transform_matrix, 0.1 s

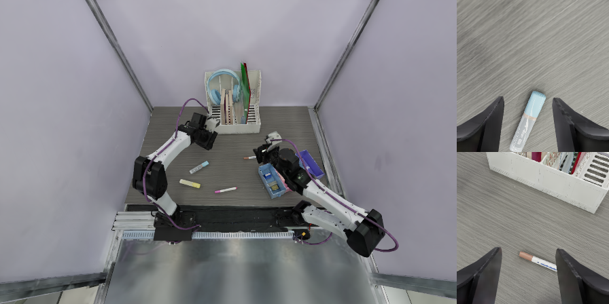R 279 -116 237, 85 48 -20, 49 -87 0, 49. L 366 144 139, 44 -31 -84, -58 -82 0, 42. Camera -167 10 966, 50 2 -86, 0 -100 -3
right matrix: 0.171 0.490 0.855 0.279 0.099 -0.872 0.480 -0.116 0.980 0.003 -0.197 0.237; gripper: 0.049
left matrix: 0.690 -0.576 0.438 0.366 -0.487 -0.817 -0.308 0.144 0.535 -0.001 -0.845 0.139; gripper: 0.042

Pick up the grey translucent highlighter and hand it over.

right matrix: 0.171 0.489 0.855 0.279 0.099 -0.872 0.479 -0.116 0.980 0.003 -0.197 0.237; gripper: 0.050
left matrix: 0.683 -0.696 0.222 0.336 -0.656 -0.718 -0.233 0.164 0.321 0.013 -0.947 0.115; gripper: 0.046
